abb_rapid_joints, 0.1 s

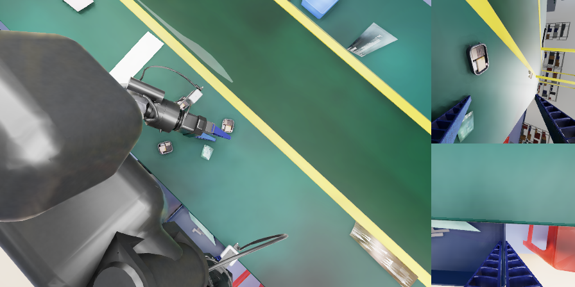R joints 61 -26 -1 -121 -37 34 -110, 2 -348 -54, 34 2 -94, 7 -100 0, 7. L joints 4 20 -38 -109 47 30 44, 272 -82 54, 46 -77 -45, 23 -39 89, 101. Camera 140 -190 944, 12 12 -99, 70 -71 0
T_ROB_R: MoveAbsJ [61.0,-26.3,-0.9,-120.6,-36.9,34.0,-109.9], vmax, fine, tool0;
T_ROB_R: g_MoveTo 7.3;
T_ROB_L: MoveAbsJ [3.6,20.4,-38.2,-108.8,46.7,30.5,44.0], vmax, fine, tool0;
T_ROB_L: g_MoveTo 101.2;

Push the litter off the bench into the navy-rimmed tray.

T_ROB_R: MoveAbsJ [61.3,-25.0,-0.5,-121.3,-35.4,34.5,-109.8], vmax, fine, tool0;
T_ROB_R: g_MoveTo 0.0;
T_ROB_L: MoveAbsJ [4.5,19.6,-38.6,-109.1,45.2,30.7,43.9], vmax, fine, tool0;
T_ROB_L: g_MoveTo 102.7;
